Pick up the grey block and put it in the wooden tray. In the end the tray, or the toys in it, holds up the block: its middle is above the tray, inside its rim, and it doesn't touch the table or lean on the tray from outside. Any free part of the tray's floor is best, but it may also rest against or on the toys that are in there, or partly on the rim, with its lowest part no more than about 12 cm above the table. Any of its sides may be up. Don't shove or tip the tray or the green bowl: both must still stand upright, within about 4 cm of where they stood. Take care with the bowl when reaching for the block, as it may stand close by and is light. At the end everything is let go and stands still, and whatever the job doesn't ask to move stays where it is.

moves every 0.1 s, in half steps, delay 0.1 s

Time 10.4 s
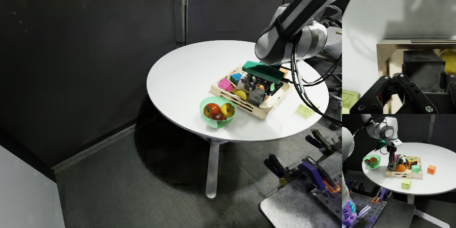C545 R587628393500600500433500575049e606477318

R500538511
R501532507
R503528506
R504528502
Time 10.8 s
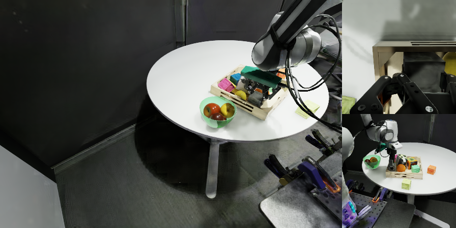C545 R587633393500600499433500574049e605480320

R506528500
R506524500
R504520502
R504514502
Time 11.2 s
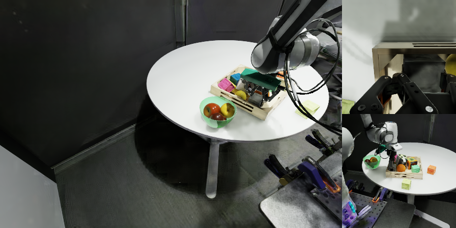C545 R587635392500600499433500574049e604481321

R503512503
R504510504
R504510504
R504510504
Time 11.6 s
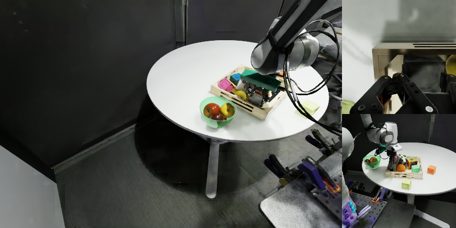C545 R588636392500600500433500574049e604481322

R501508504
R500504503
hold
hold
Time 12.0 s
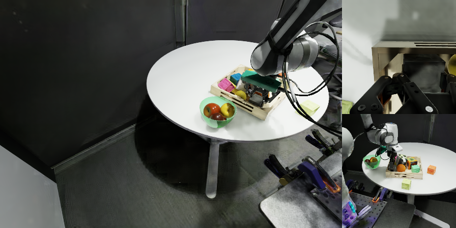C545 R588637393500600500432500574049e604482322

hold
hold
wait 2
R499498499500500500518
R499498499500500500518
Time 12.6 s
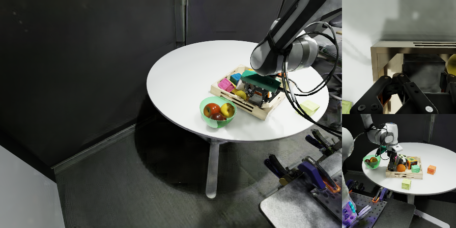C545 R588637393500600500432500574049e604482323

R499498499500500500518
R499498499500500500511
R500498500
R500498500
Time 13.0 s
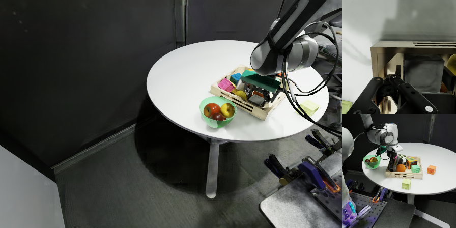C545 R588637393500600500432500574067e604482322

R500498500
R500498497
R500500497
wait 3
R502472493
R503444489
R505396487
R508358485
R508340485499500499521
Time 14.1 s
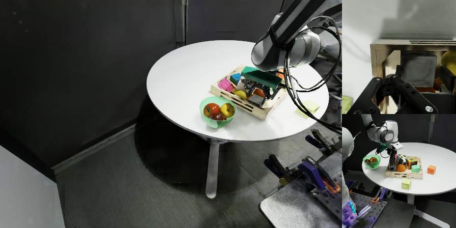C545 R587631394499600501432499573066e606479319

R505336485497502497521
R507384480497502497518
R509432478497504497508
R514476477496504496500
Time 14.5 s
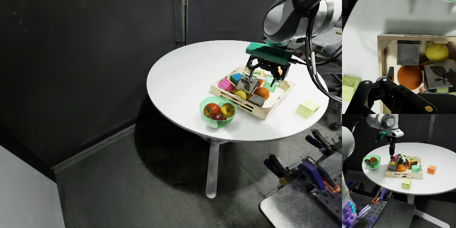C545 R586610396498600501431498572087e612469309

R516498479497504494500
R515504484496502493500
R513500488497502494500
R509498492
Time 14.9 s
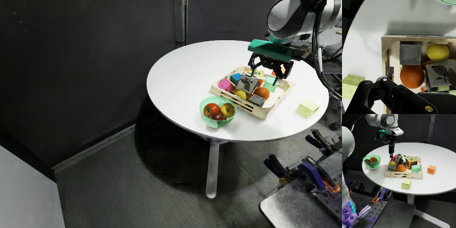C545 R587608394499600500431499573087e614468307

R504496496
R503496497
R500496497
R499496499
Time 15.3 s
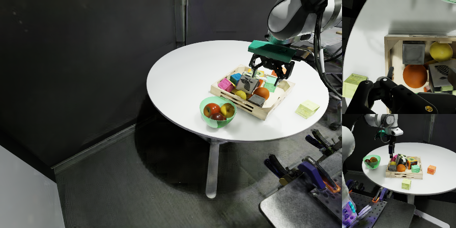C545 R588609393500600500432500573087e614468307

hold
hold
hold
hold
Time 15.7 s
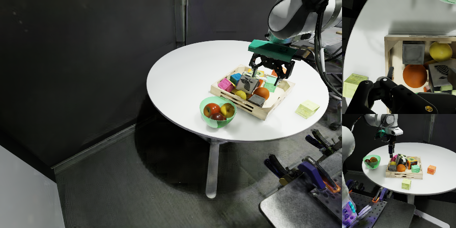C545 R588608393500600500432500573087e614467306

hold
hold
hold
hold
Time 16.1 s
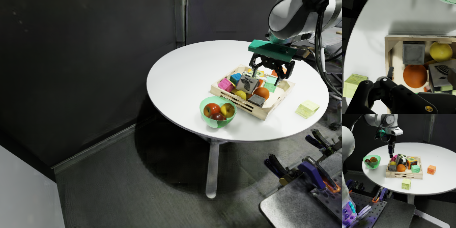C545 R588608393500600500432500573087e614467306

hold
hold
hold
hold
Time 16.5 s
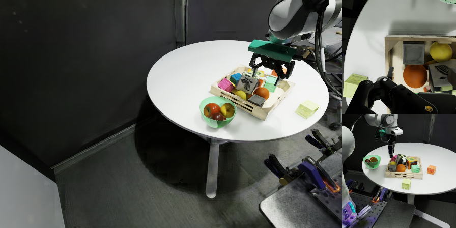C545 R588608393500600500432500573087e614467306

hold
hold
hold
hold
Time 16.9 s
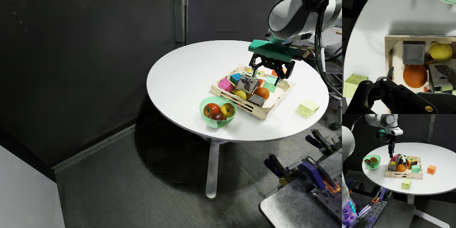C545 R588608393500600500432500573087e614467306

done
